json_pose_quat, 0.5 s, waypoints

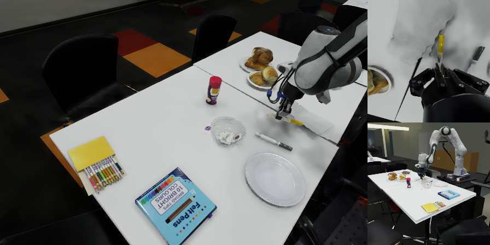R 497 -182 37, 2 -2 -100, -54 84 -2, 14. Camera 250 526 597, 53 -46 -71, -59 -80 7
{"arm": {"position": [0.497, -0.182, 0.037], "rotation": [0.008, -0.284, 0.959, -0.010], "gripper": 0.014}}

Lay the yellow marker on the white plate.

{"arm": {"position": [0.451, -0.107, 0.070], "rotation": [-0.003, -0.256, 0.967, 0.000], "gripper": 0.000}}
